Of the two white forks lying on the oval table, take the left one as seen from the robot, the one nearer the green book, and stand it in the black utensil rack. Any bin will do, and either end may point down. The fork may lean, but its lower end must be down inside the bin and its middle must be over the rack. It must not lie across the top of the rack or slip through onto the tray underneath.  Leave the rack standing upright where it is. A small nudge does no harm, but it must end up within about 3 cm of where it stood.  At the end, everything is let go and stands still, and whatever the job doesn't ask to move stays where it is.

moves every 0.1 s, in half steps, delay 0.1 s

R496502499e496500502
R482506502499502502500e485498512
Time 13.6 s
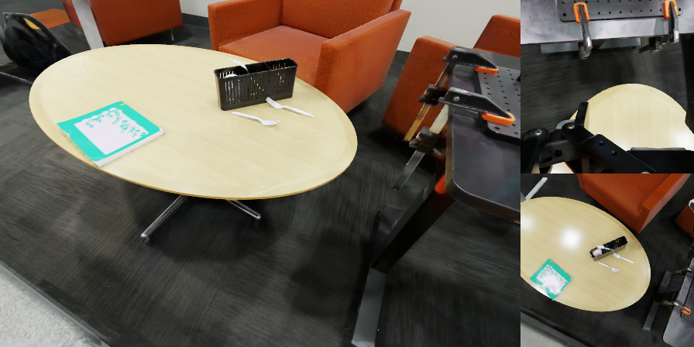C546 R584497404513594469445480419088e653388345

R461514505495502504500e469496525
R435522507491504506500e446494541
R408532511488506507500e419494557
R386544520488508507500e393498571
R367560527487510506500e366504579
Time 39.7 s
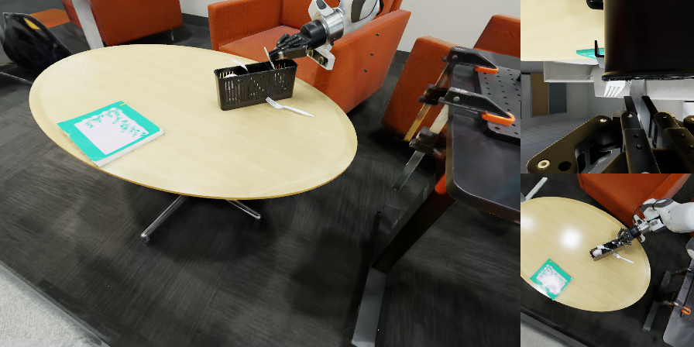C546 R506578446413532463539499408012e586458406

R500500500500500500519
R502500501500500500511
hold
hold
hold
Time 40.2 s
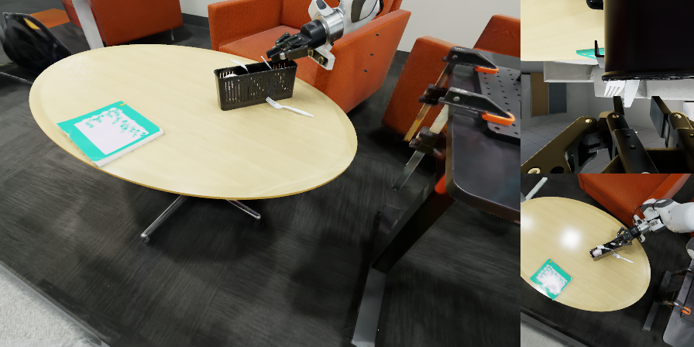C546 R506578446413532463539499408031e586458406

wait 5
R511490502500500500507
R522482507500500500507
R534458513500500500534
R543436514500498500529
R544414510500498500540
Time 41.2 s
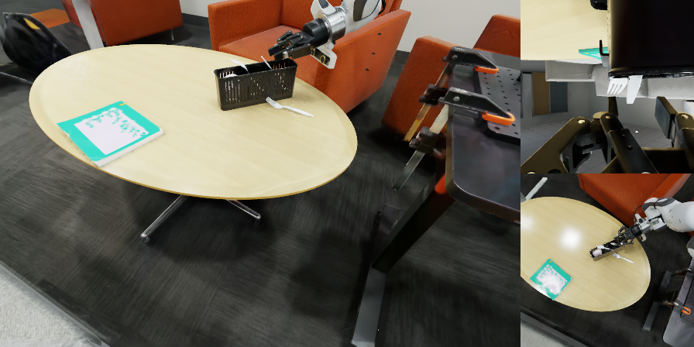C546 R509577448413532463538499408045e587457406

R541400503499498497536
R531404497499500497530
R525414488498500496522
R517440482498500496513e501438477
R513462477496498495505e496458481
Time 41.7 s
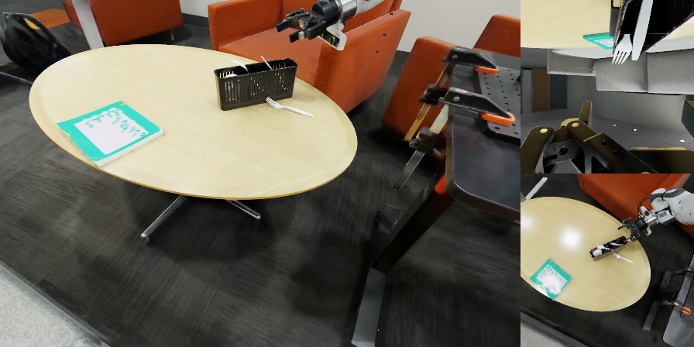C546 R514563453412531464539502408086e589448406

R510480478496498495500
R506488477496498495500
R505490482496500495500
R504490483496500495500
R503488488
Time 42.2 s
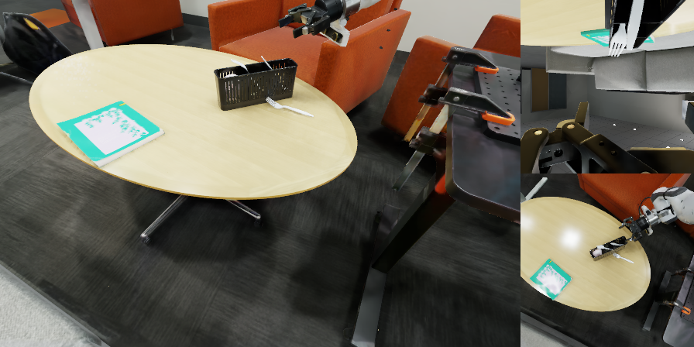C546 R515561451412531463539501408088e589445405

R502488494
R502492497
hold
hold
R501506503
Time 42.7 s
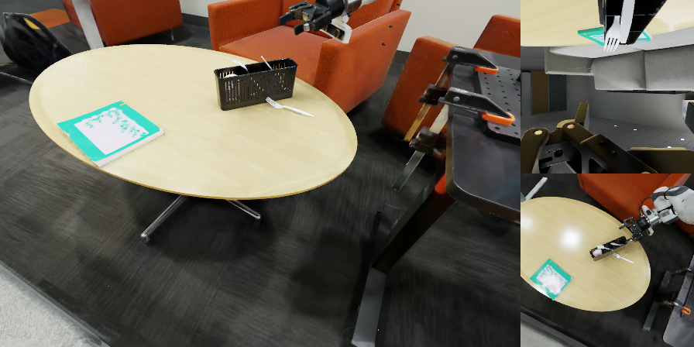C546 R515559450413532463539499408088e589442403

R499506502
R498506503
R498506503
R498506503
R498506503
R496504502
R496504502
R496504502
R496504502
R496502502
R497502501
R497504501
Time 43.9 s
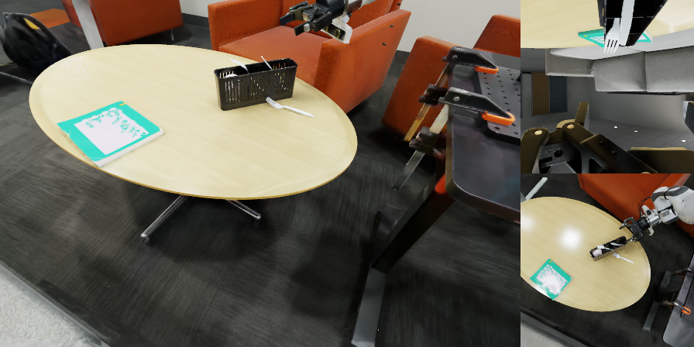C546 R516559450413533463539499408088e589442403

hold
hold
hold
hold
hold
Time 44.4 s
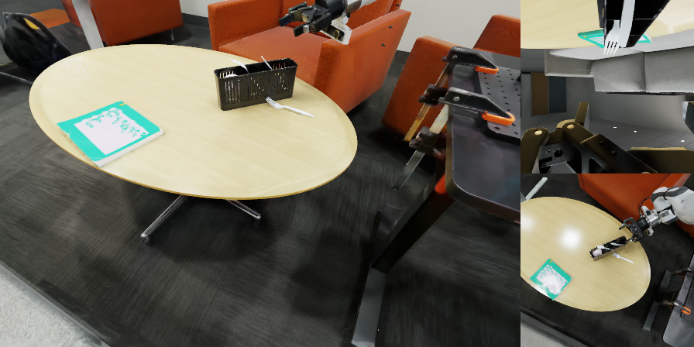C546 R515560450413533463539499408088e589443403

hold
hold
hold
hold
hold
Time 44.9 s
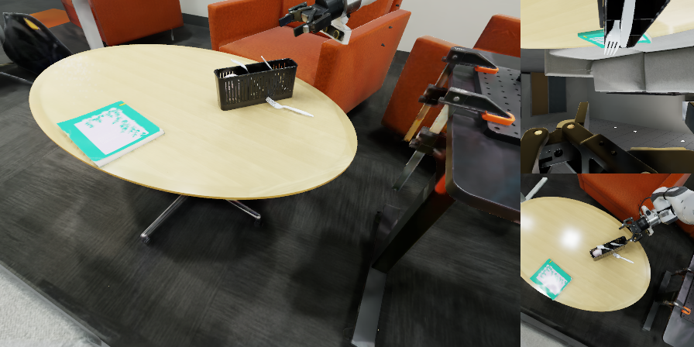C546 R515560450413533463539499408088e589443403

hold
hold
hold
hold
hold
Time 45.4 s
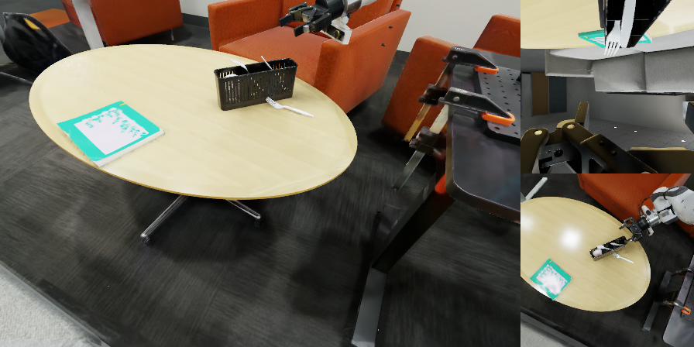C546 R515560450413533463539499408088e589443404

hold
hold
hold
hold
hold
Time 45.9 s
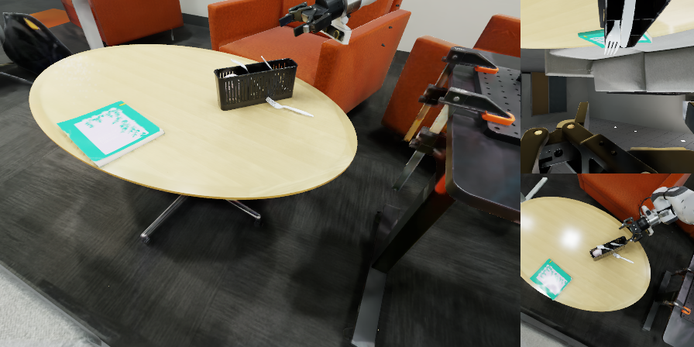C546 R515560450413533463539499408088e589443404

done
